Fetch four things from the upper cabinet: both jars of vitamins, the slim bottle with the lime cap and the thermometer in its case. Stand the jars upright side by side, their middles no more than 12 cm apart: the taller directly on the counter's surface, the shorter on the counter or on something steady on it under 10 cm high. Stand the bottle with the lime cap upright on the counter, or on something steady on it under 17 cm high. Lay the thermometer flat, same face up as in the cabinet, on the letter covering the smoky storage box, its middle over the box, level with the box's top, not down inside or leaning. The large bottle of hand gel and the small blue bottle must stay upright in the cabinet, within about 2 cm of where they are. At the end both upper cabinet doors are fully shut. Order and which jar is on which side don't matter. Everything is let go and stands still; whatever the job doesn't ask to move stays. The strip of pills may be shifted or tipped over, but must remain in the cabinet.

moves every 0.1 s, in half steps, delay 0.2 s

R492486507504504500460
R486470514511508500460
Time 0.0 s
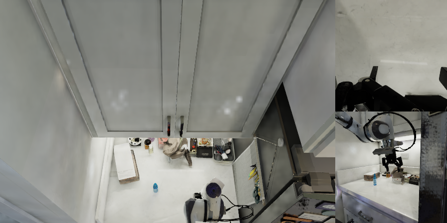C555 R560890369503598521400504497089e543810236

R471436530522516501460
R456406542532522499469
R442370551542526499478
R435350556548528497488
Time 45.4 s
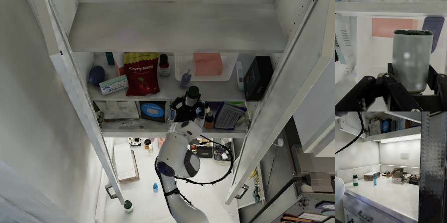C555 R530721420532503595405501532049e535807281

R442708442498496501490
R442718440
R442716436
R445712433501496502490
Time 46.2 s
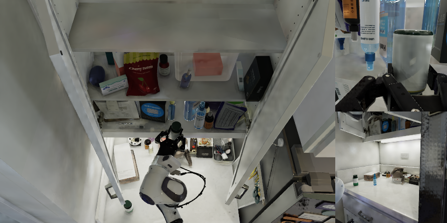C555 R513773408534507594406501534049e543806249

R450696435
R453694436
R455690436
R457688435504502500490e478518446
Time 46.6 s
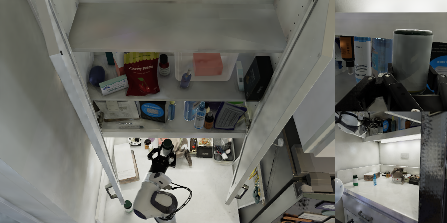C555 R505797402533507594406501533049e543808241

R457684435e474516458
R456682437506504500490
R456678437506504500490
R454676440506504500490
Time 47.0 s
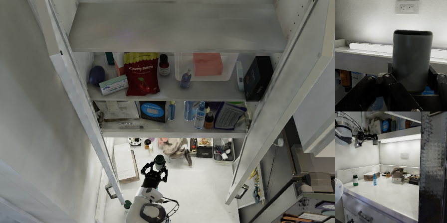C555 R494827393534508594406501534049e540810236

R451676441506502500490
R447676443506500500490
R446678441
R446678441
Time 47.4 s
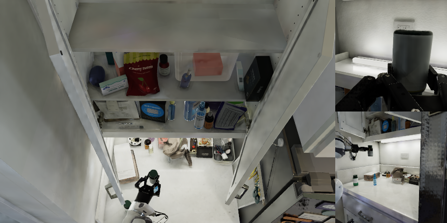C555 R486852383536506593407501536049e535809238

R447680437503496501490
R448680434
R450680429501494504490
R452680428500494504490
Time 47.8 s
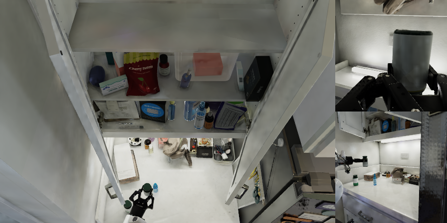C555 R477876374535503593407502535049e529807248

R461670442498494505490
R471662457498496505490
R480650480498496505490
R483644495498496505490
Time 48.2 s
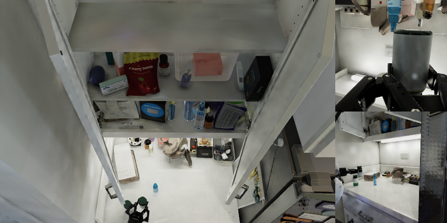C555 R471898363534503594406502534049e521807267

R486626503498496505490
R491610503498498505490
R492576503
R492546501
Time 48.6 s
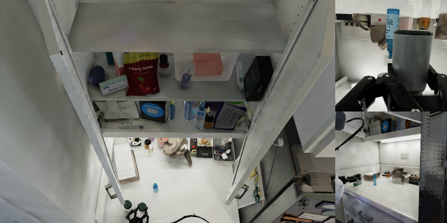C555 R470915362534504594406502534049e514812289

R492522501502494506490
R492508501504494505490
R496502500503494503490
hold
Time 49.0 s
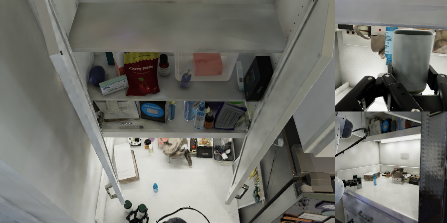C555 R470921362534506594406502534049e510816297

hold
R506502500
R506502500
R506500500
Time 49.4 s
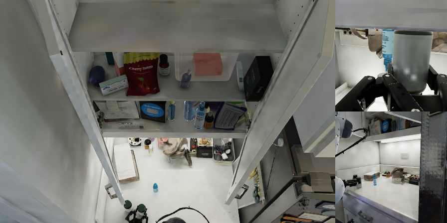C555 R469921362533505594405500533049e510817297

hold
hold
hold
R502500499500500500528
R502500499500500500528
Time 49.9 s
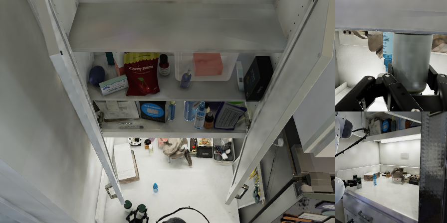C555 R469921362532504595405500532049e510817297

R500500500500500500528
R500500500500500500520
R500498500500500500512
hold
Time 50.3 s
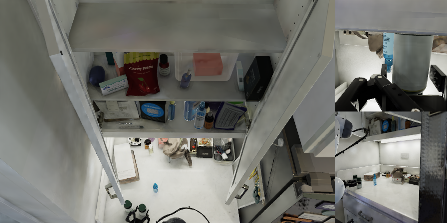C555 R469921362532504595405500532070e510817297

hold
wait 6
R497476492
R494452485
R492420479
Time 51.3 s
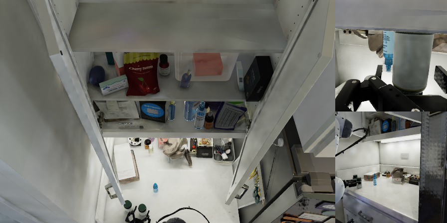C555 R469920362532504595405500532077e510816296

R493396475
R499380498499502496500
R509374520498502494500
R523362551497502492500
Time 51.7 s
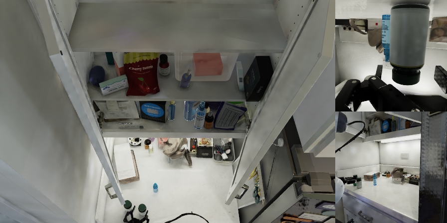C555 R467910360532505595405499532077e515811283

R535354570497502492500
R545344581495502493500
R551340581493500494500
R554338578492498495460
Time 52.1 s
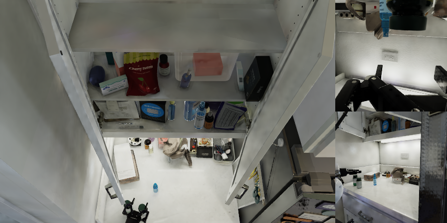C555 R469893368533506594406501533077e523806263

R551336575490496495460
R553338574488494496462
R553340574486492497472
R557344573483490495481
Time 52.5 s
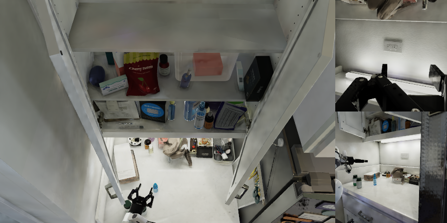C555 R479866382532509594405503532055e532808243

R557348573482488496490
R556348571482486498500
R552348572482486498500
R549346574485486499500
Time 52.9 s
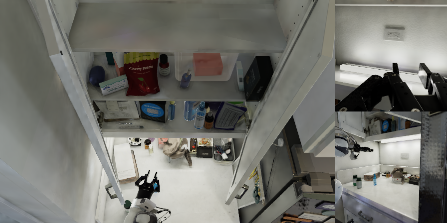C555 R489842392527516595404504526036e538810236

R544346573487484499500
R538346575489482498500
R533348577489482498500
R525348580491482499500
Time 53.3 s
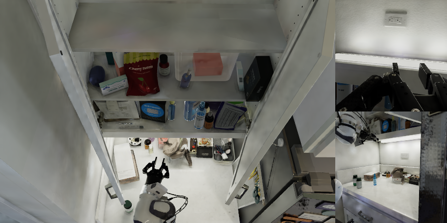C555 R498816399520521596402504519036e542810237

R520348584491480499500
R517346587493480498500
R516344590493480498500
R512342589496480500500
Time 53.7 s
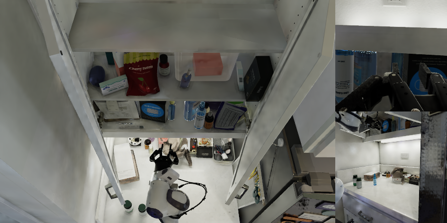C555 R506791405511523597401502510036e547808243

R507342589497480499500
R502358593497482497500
R497376595496484495500
R487416609496488495500
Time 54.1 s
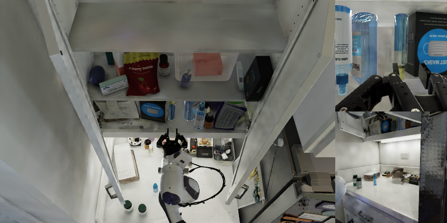C555 R511769412501522597400498501036e550807252

R479446621495492493500
R473480617495496491500
R469498607495498491500
R470504579495500491500
